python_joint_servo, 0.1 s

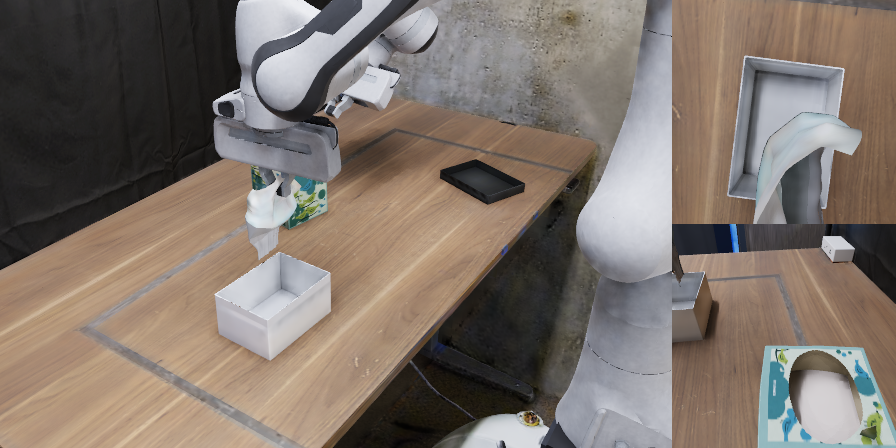R joints -10 33 18 -100 53 132 -67, 679 -88 211, 13 73 -67, 98 -18 0, 0. L joints -16 4 21 -130 -3 133 -43, 521 290 238, -1 -2 -100, 100 8 -1, 3. Camera -66 1006 701, 49 -72 -50, -83 -56 0
right.servo_j([-0.182, 0.569, 0.322, -1.753, 0.920, 2.307, -1.174])
right.gripper.move(0.000)
left.servo_j([-0.286, 0.068, 0.367, -2.268, -0.053, 2.324, -0.749])
left.gripper.move(0.003)

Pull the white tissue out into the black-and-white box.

left.servo_j([-0.280, 0.061, 0.373, -2.288, -0.043, 2.345, -0.743])
left.gripper.move(0.000)
